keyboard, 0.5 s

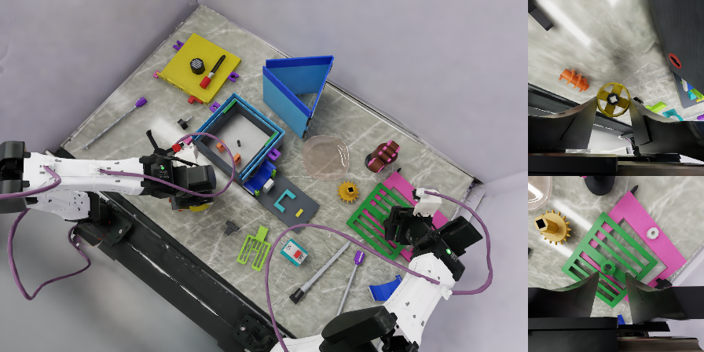R 372 819 75, 0 79 61, 100 2 -2, 55. L -189 823 137, 8 99 12, 98 -10 16, 62. Camera 883, 0 97 25, 100 0 0

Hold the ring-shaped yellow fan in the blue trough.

L> f4 s10 k19 q7 l1 x14
